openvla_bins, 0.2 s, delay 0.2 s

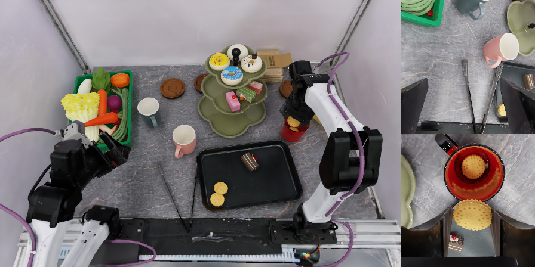R 328 -49 943, 31 18 93, 79 49 -36, 47. L -255 62 798, 12 -44 89, 85 -42 -32, 92. Camera 940, -5 -50 -86

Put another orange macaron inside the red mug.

132 124 129 127 127 129 81 128 128 128 128 128 128 253
